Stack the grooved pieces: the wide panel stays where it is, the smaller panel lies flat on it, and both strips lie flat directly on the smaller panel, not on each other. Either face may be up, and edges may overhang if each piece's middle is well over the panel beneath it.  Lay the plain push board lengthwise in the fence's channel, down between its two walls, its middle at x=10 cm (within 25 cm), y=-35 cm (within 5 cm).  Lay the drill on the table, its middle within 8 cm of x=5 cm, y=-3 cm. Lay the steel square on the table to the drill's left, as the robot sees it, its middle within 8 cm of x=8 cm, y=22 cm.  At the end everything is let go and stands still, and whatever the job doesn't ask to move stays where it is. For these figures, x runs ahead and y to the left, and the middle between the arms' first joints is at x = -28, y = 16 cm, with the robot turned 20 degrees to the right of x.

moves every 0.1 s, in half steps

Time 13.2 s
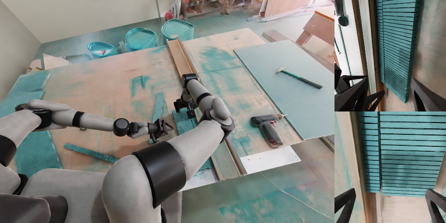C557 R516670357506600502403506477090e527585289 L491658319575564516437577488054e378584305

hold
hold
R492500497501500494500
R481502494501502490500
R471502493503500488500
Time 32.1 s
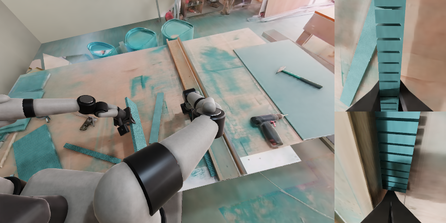C557 R525685366517595527404522481000e522582291 L439656331534594502412532466016e360559290

R512502473 L470488507498498504490
R511502471 L469488507499498506490
R511502469 L470488507499498506490
R511500471 L472488507498498504490
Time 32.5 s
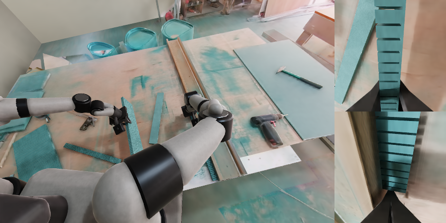C557 R526685361517595527404522481000e526580288 L433655331530595500411528464016e359557287

R510502479 L478490506
R508502479 L476490504498500504490
R508502475 L474488504499500506490
R509502469 L470488505499498506490
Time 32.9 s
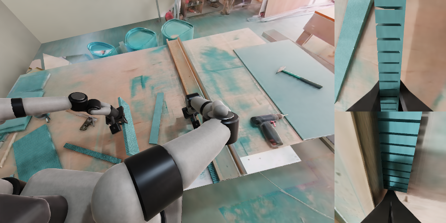C557 R526685358517595527404523481000e528579285 L427655331526596499410524464016e358556286

R511504469 L470490505498496504490
R511504467 L470490503498498504490
R509504467 L470488503499498506490
R509504467 L470488505499498506490
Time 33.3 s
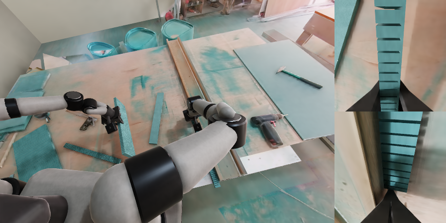C557 R527685353517595527404523481000e531577283 L421654331522597497410519462016e357555284

R508506475 L478488506
R506496483 L476490504498498504490
R505486487 L474490502
R505480487 L470490503498498504490
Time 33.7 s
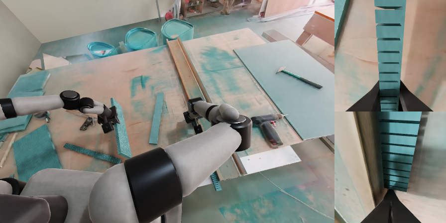C557 R528684350517595527404522481000e532575281 L416654331519598495409516461016e356554282

R507476493 L468490503499498506490
R505476491 L470490503499498506490
R505478489 L472490503499498506490
R505478489 L470490501499498506490
